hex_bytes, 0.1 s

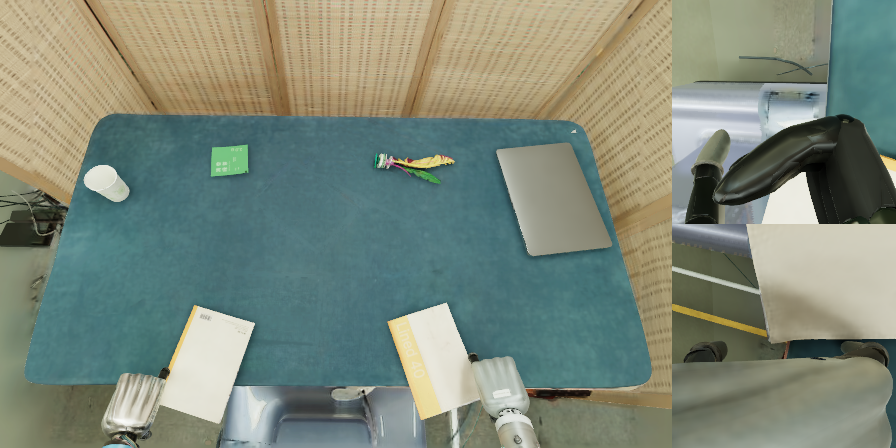R 325 831 -46, 4 98 -20, -16 21 97, 99, tips -15 69 134, -26 160 142, -33 74 91, -46 79 77, -59 77 63. L -368 829 -75, -2 98 -20, 2 20 98, 96, tips 8 79 128, 13 165 132, 34 86 85, 42 90 61, 55 91 48. Camera 854, 1 93 36, 100 -1 0

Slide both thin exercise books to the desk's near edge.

86F7BB8168187F77F70008008008008008008008008008008008008008008008007E87F38058057F7806000800800800800800800800800800800800800800800800
